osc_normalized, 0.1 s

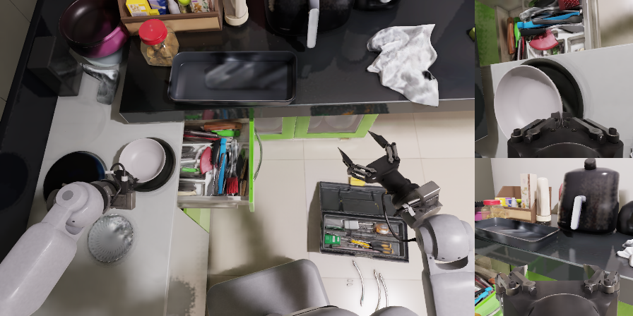R 423 -340 192, 95 21 -25, 23 -97 3, 88. L 537 262 63, 42 -17 -89, -83 32 -45, 3. Camera 146 -37 1004, 37 -1 -93, -26 -96 -10

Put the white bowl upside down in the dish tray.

[0.000, 0.000, 0.000, 0.000, 0.000, 0.000, -1.00, -0.003, 0.002, 0.094, 0.000, 0.000, 0.000, 1.00]
